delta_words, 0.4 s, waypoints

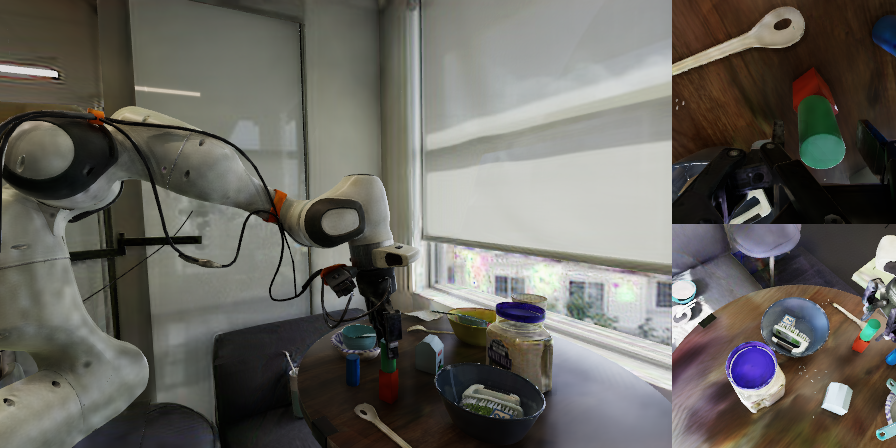R 97 291 635, 14 99 -1, -20 4 98, 55. Camera 397, 0 6 100, 100 2 0

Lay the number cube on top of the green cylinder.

R right 16 up 59 near 11 ccw 4 tipleft 1 close 1
